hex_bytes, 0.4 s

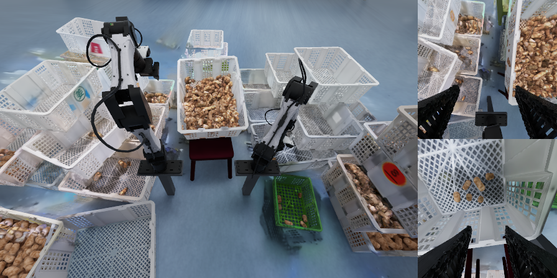R 397 856 610, -2 100 -4, -5 -4 -100, 57. L -270 419 680, 2 88 47, 100 -2 1, 94. Camera 1039, 1 78 62, 100 -1 0

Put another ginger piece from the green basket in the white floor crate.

81EA3E7977EA83D83365A800800800800800800000
